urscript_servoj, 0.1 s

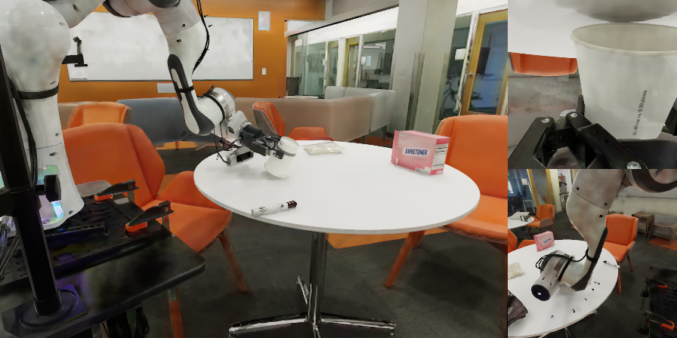R joints 20 52 -6 -99 -79 106 147, 645 -76 79, 25 -93 -26, 96 26 -2, 73. Camera -69 -721 328, 63 71 -30, 75 -66 0
servoj([0.3454, 0.9110, -0.1006, -1.7253, -1.3826, 1.8503, 2.5742])
rq_move(44)

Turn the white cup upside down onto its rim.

servoj([0.3643, 0.9331, -0.0880, -1.7091, -1.3638, 1.8406, 2.5970])
